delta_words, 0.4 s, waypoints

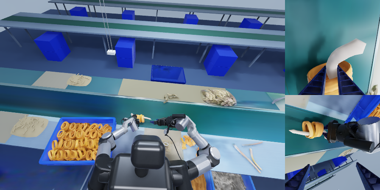R 133 956 492, -64 70 32, -75 -46 -48, 87. L -55 1215 656, -3 77 64, 9 -64 76, 22. Camera 1264, 2 77 64, 100 -3 0

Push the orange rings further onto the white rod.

R right 0 tipaway 0 open 1 L left 2 down 18 away 4 tipleft 1 close 22
